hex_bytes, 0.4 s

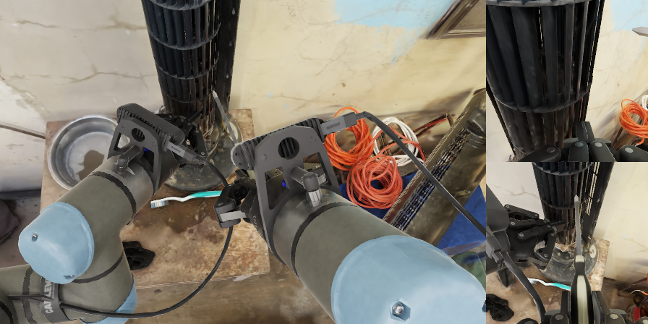R 45 475 145, -22 82 53, 92 0 38, 23. L -40 582 273, 43 50 75, 87 0 -50, 0. Camera 869, 7 94 33, 100 -7 0

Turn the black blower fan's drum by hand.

87083D85080C8007EFFFF7FE8027FA800800800FFF
